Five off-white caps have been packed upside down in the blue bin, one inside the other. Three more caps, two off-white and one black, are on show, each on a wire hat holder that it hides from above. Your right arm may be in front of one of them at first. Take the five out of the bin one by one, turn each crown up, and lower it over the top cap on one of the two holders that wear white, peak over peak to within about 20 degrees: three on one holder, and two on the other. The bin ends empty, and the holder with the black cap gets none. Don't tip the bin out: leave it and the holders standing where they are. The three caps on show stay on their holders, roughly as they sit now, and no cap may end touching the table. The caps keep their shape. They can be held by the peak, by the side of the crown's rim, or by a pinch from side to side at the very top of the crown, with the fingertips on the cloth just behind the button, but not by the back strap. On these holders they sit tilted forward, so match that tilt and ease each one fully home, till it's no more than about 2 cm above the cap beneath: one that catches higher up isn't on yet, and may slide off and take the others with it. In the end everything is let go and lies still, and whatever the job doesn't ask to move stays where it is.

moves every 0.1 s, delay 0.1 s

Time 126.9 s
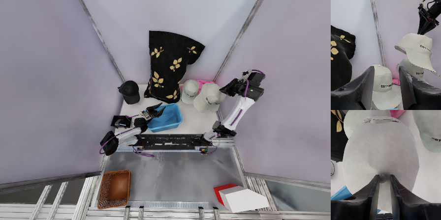C561 R603638369495560580580550468016 L493642342567436537560517421036

R538505505505493470490
R537506505506493469490
R535502505508493468490
R533501506509492467490
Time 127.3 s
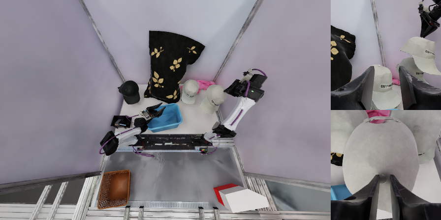C561 R614642369504558581591531474016 L493642342567436537560517421036

R532501509510492467490
R524498509508494474490
R521500512506496481490
R518499513505497487490
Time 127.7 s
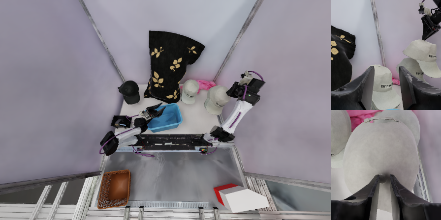C561 R621644370511552585598510481016 L493642342567436537560517421036

R516504512503498491490
R514506510502499493490
R512506509502499495490
R512508509501500496490
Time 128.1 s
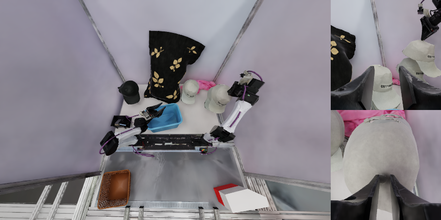C561 R624645373512549586599504483016 L493642342567436537560517421036

R511508509501500496490
R511508509501500496490
R511509508501499496490
R509507507500499497490
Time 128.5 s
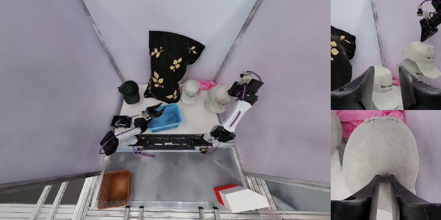C561 R625646375513548587599503484016 L493642342567436537560517422036

R508505505
R506504504
R506504504
R506504505
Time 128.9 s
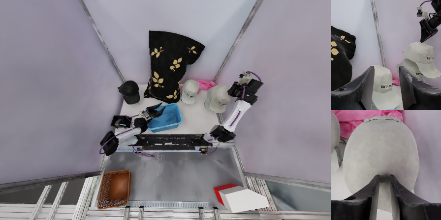C561 R626647375513548587599502484016 L493642342567436537560517422036

R506504505
R506504504
R504504503
R502503501
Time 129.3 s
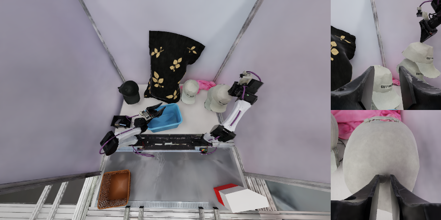C561 R627647376514548587599501484016 L493642342567436537560517422036

hold
hold
hold
R500506504500504502490
R501511507499507505490
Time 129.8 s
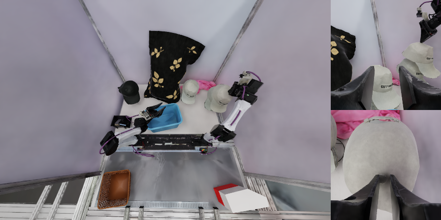C561 R628648376514548587599500484016 L493642342567436537560517422036

R502515510499510506490
R501513511499512508490
R502520518500510506490
R504527522501508504490
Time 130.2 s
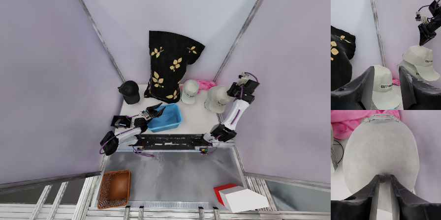C561 R628653379517551584597504478016 L493642342567436537560517422036

R505524520501505502490
R505520520502504501490
R505512520504503500490
R503514518503503500490
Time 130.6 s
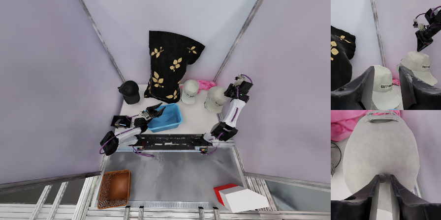C561 R629662384519552583596506474016 L493642342567436537560517422036

R502510514502502501490
R502507513502502500490
R501506510
R500507510
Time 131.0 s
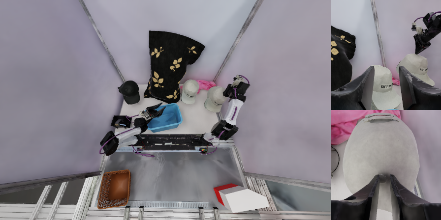C561 R630667387519551584596506474016 L493642342567436537560517422036

R499507509
R500507509
R500507508
R500506506
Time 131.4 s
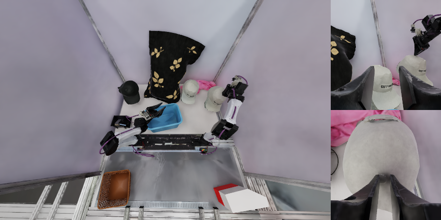C561 R630669390519550584597506475016 L493642342567436537560517422036

R500506504
R500506502500503501490
R500505501
R500504501
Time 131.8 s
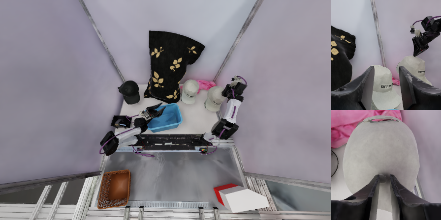C561 R630670391519550585597506475016 L493642342567436537560517422036

R500502500
R500502499
R500502499
R500502499
R500502499
R500502499
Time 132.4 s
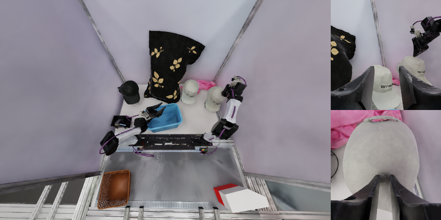C561 R630671391520549585596507474016 L493642342567436537560517422036

R500502499
R500502499
R500502499
R500502499
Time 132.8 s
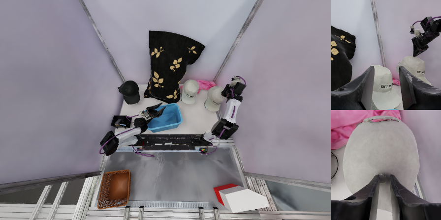C561 R630671391521550584596507473016 L493642342567436537560517422036

R500502499
R500502499
R500502498
R500502499
R500502499
R500502499
R500502498
R500502499
R500502499
R500502499
R500502499
hold
R500502499
hold
R500502499
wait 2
R500501499499500501515
R500500499499500501515
R501498498499500500514
R499494499
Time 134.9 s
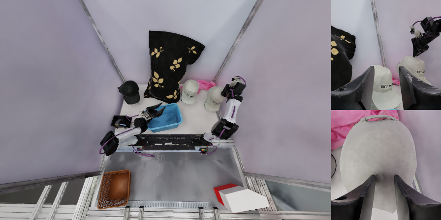C561 R631671391523550584595506471029 L493642342567436537560517422036

R498491498
R498487496
R495489497501497501500
R493488499502497500500
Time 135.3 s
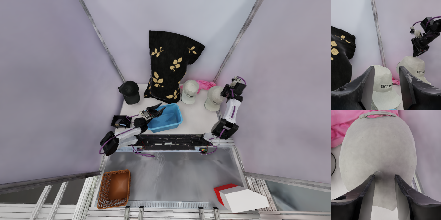C561 R631672390522552582595506470030 L493642342567436537560517422036

R493477496503497500500
R492469491503497500500
R491460486504497499500
R491449486506497498500
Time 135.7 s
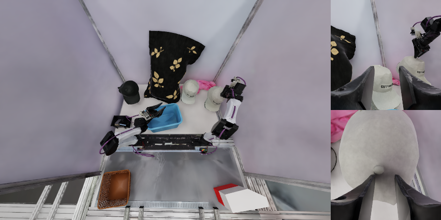C561 R630673388521556580595507470030 L493642342567436537560517422036

R492443485508497497500
R491440484508496497500
R490444484507496497500
R488449485507495498500
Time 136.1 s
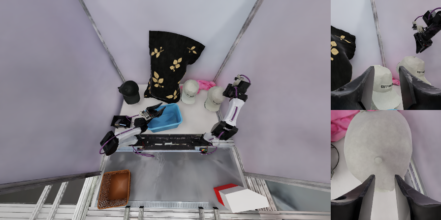C561 R630663383523556580594507468030 L493642342567436537560517422036

R488460490506494498500
R489469494506494498500
R490473498507495498500
R491474500507495498500
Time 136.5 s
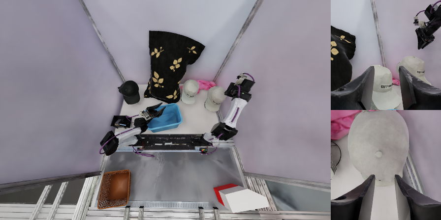C561 R629659380523557579594507468030 L493642342567436537560517422036

R492472501508495497500
R492472502509495497500
R493473502508495497500
R495480502507497498500
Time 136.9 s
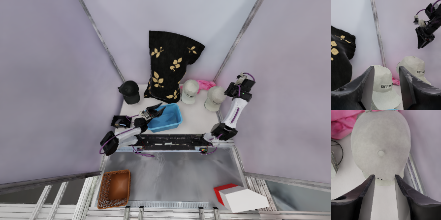C561 R627656379521555581595507470030 L493642342567436537560517422036

R499487503504498498500
R501497503
R503501503
R503503503
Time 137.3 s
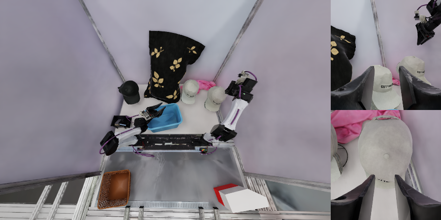C561 R626651379520551584596507473030 L493642342567436537560517422036

R504503503
R503503503
R503504502
R502504502
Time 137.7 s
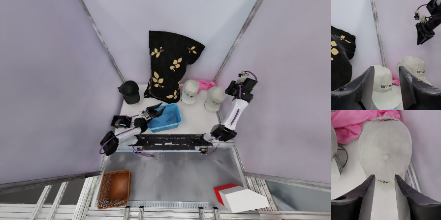C561 R626651380520550584596507473030 L493642342567436537560517422036

R502504501
R502503500
R501502500
hold
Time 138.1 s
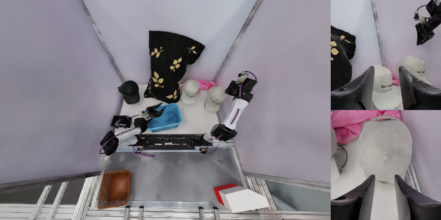C561 R627652380520551584596507473030 L493642342567436537560517422036

hold
hold
hold
hold
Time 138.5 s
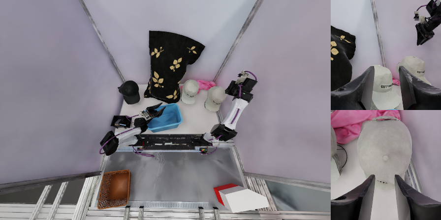C561 R627652380520551584596507473030 L493642342567436537560517422036

hold
hold
hold
hold
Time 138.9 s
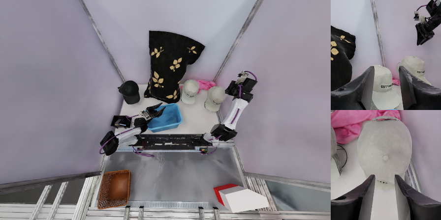C561 R627652380520551584596507473030 L493642342567436537560517422036

hold
hold
hold
hold
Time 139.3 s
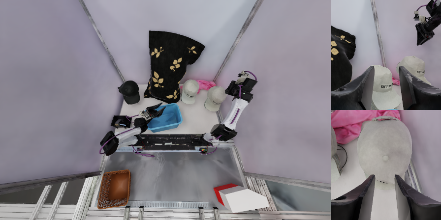C561 R627652380520551584596507473030 L493642342567436537560517422036

done
